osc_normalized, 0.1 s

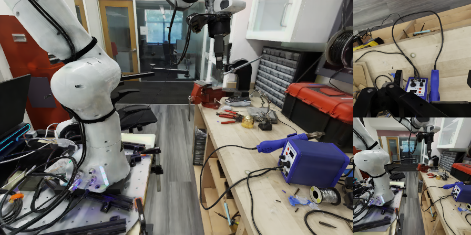R 389 143 364, 10 -22 -97, 29 94 -18, 88. Camera 209 -477 480, 4 89 -45, 100 -4 3

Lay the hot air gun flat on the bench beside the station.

[0.069, -0.018, -0.058, 0.012, -0.024, 0.011, -0.86]
